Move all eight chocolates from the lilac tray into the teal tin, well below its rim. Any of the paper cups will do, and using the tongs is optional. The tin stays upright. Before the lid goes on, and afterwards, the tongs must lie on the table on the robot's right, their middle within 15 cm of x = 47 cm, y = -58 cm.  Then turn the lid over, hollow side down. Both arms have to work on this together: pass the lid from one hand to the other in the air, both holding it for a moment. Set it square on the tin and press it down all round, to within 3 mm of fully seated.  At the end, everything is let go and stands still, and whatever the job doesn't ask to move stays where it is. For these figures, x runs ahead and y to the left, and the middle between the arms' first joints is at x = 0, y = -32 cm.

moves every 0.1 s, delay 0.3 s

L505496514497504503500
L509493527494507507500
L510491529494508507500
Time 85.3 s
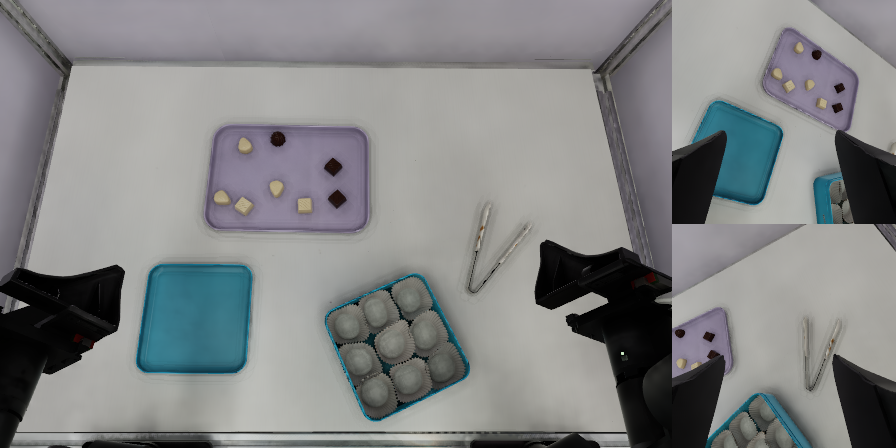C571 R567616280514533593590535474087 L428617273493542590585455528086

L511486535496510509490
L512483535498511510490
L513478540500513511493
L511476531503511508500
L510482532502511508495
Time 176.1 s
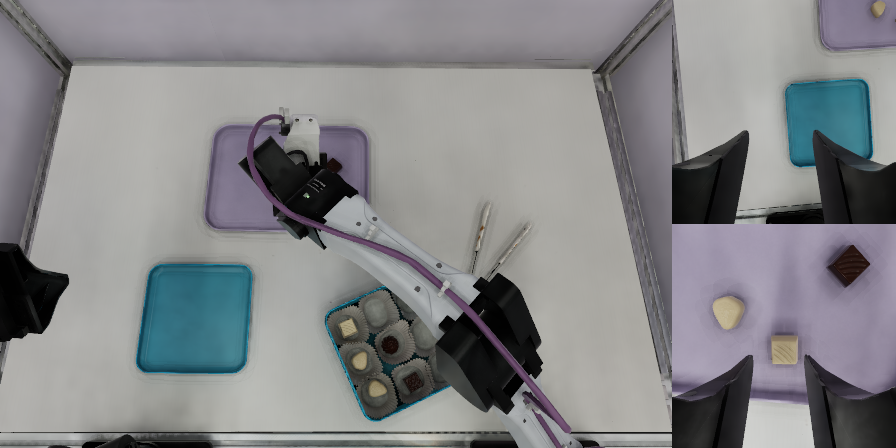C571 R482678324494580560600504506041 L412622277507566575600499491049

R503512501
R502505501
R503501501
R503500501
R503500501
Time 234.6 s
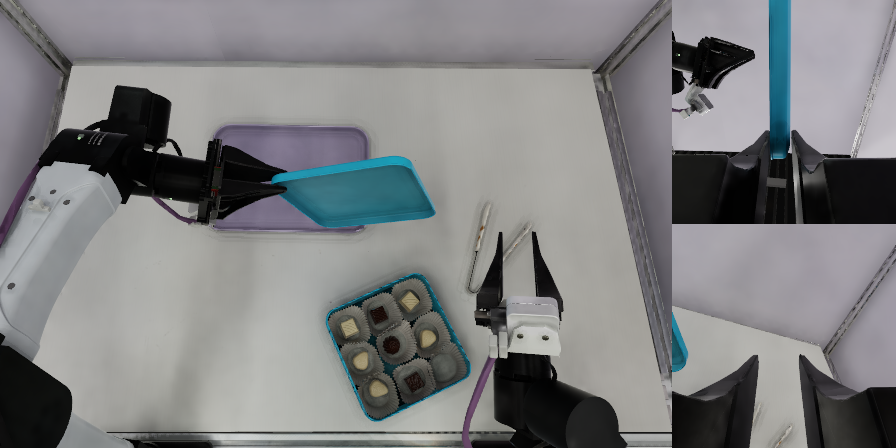C571 R553621288500476597591460491033 L482626306594533497503501600015

R507525525476492475507 L513506485519511497490
R510525523475492476500 L516504482524513495490
R515528518473492478507 L519506478526515494490
R518530514472491480505 L518505478528516493490
R521532507471490484508 L517503478530516492490
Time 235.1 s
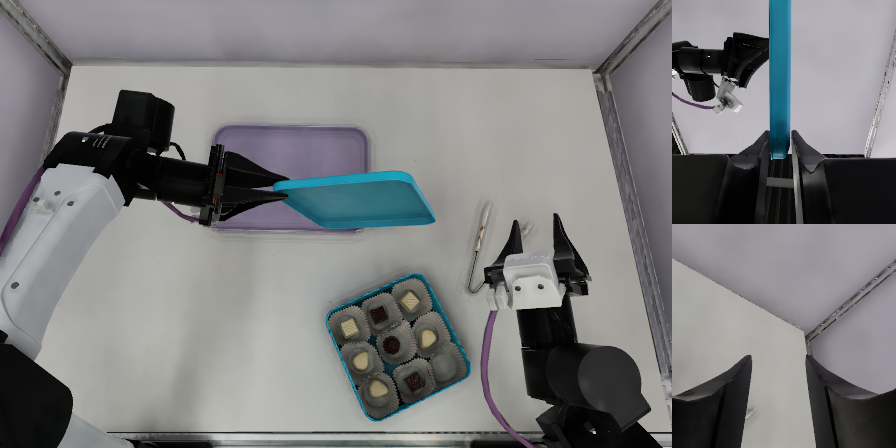C571 R561627296496496600579438501044 L483628303594533495508493599015

R524532502470490487505 L516502479530516490490
R525531494469489491509 L515504478530516489490
R524528488469488495506 L515504478529516489490
R522525480469488500509 L514505478530516488490
R519525474468488505505 L514505478529515488490
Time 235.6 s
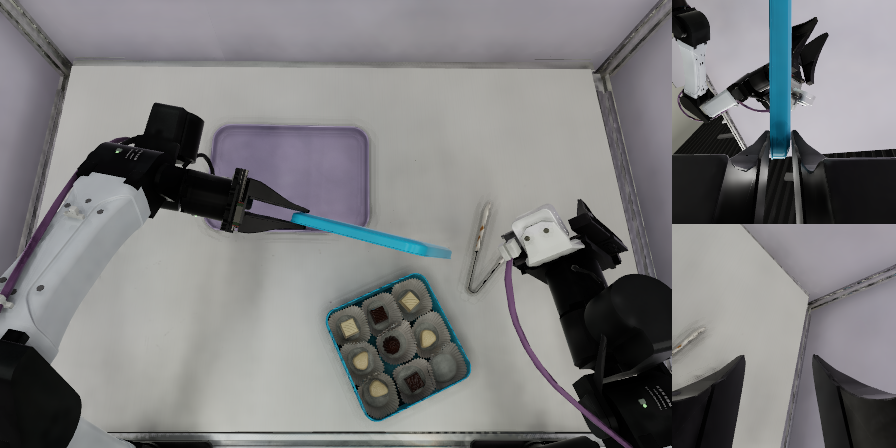C571 R573634300496529596566429524054 L488632295594532487525465590015

R514521466470488511509 L513507478529515487490
R509517461471488515506 L513507478529515487490
R502511457475489520509 L513505479530515486490
R495505455478490524505 L513505479530515485490
R488497456482491527509 L512505479530515485490
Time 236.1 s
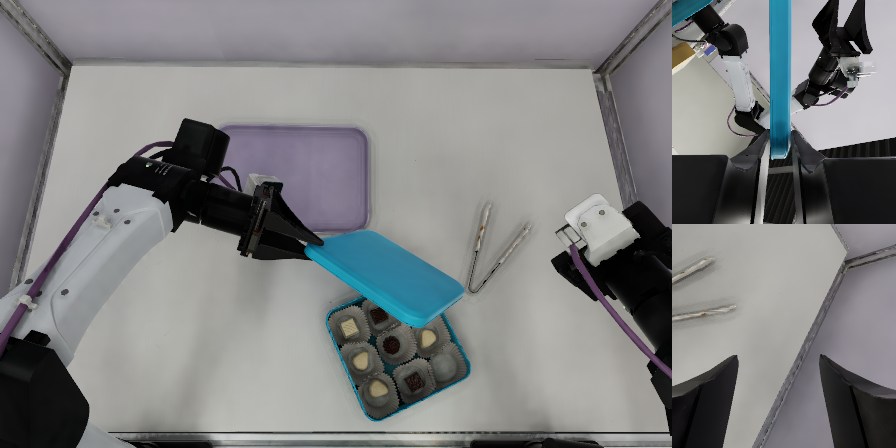C571 R587638293492557581566442548067 L493636286593529479535438570015

R484491457485492530506 L511506479530515484490
R479483461490494532508 L511506480530515484490
R476478464493496534505 L510507480529515483490
R473475470497498533507 L511507480529514483490
R473472476500499532500 L510509480528514482490
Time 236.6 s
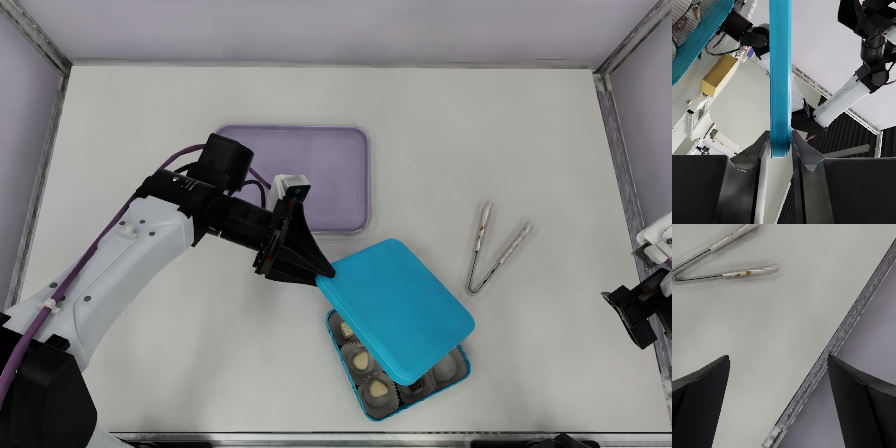C571 R592635278476569568577470557079 L497640278592526472537417542015

R475480485501497525500 L510514482526513483490
R479488493501496518500 L509514486523511484490
R483495499501495512500 L508514490520509486490
R488496502502496509500 L506515494514507489490
R491496503502496507500 L505513498509505491490
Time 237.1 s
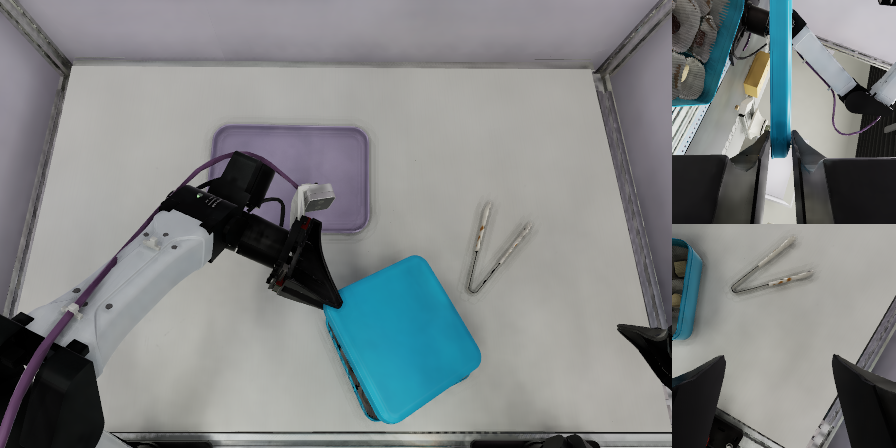C571 R589626267461563567584494554086 L499646270590524464529405510015

R492497504502496507500 L505512500506503493490
R494497503502497506500 L504511500503502494490
R496497503502498504500 L504509499503502494490
R498497502 L505508500502502495490
R500498500 L505508500502502495490
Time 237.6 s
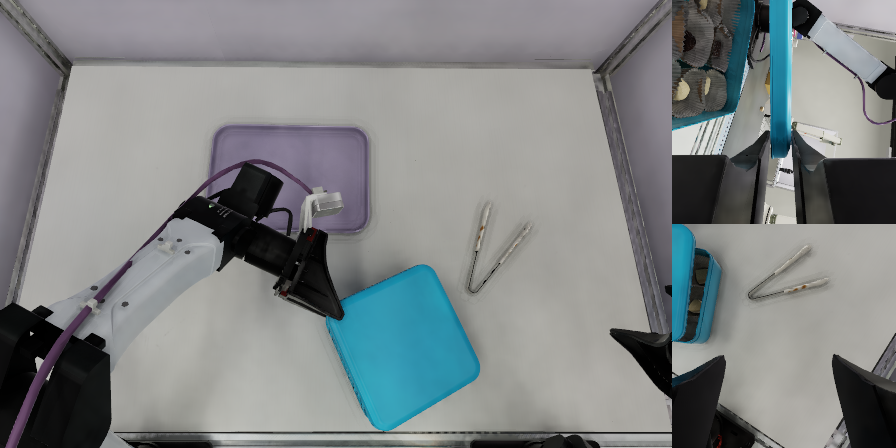C571 R586625267455560566583500556086 L500652268590522462523403496015

R501499500 L505507500501502495490
L505504500501502495490
L505501500501502495490
L504499499500502496490
L504499499500502496490
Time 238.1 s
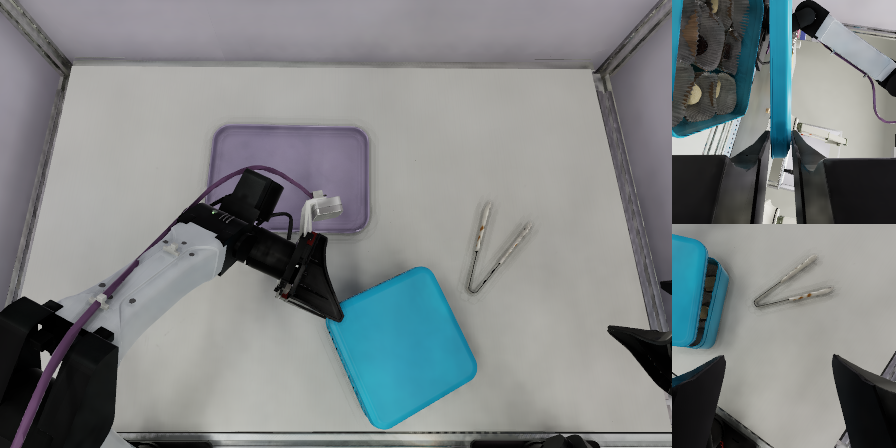C571 R585625268452557566582502558086 L500655268590522463522403494015

L504499498499502496490
L504499499500502497490
L502499500
hold
L500498501
